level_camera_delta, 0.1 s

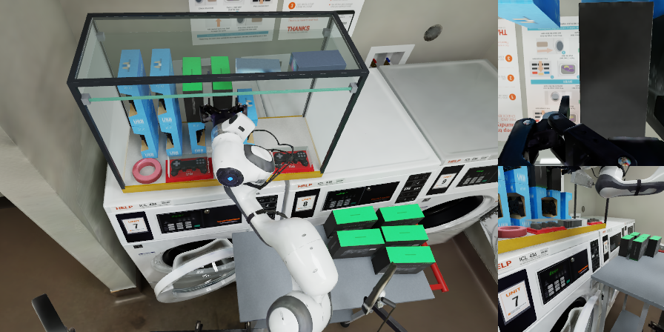R -39 712 773, -11 14 98, -99 -1 -11, 85. Camera 1028, 5 81 58, 100 -7 0

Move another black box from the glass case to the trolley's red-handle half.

R500501513500499499499
